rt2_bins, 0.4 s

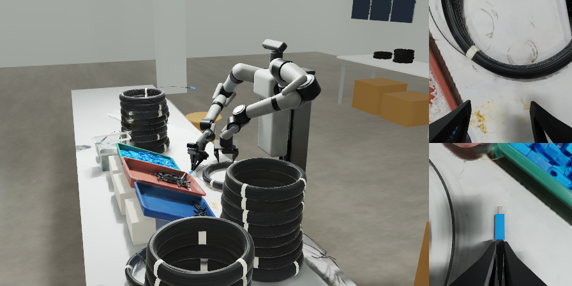R 370 -115 18, 46 44 -77, 69 -72 0, 7. L 305 168 159, -9 -24 -97, -94 35 0, 59. Camera 918 1699 844, -32 -88 -34, -94 34 0

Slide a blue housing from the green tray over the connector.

0 128 128 128 128 128 128 186 128 128 128 128 128 128 84
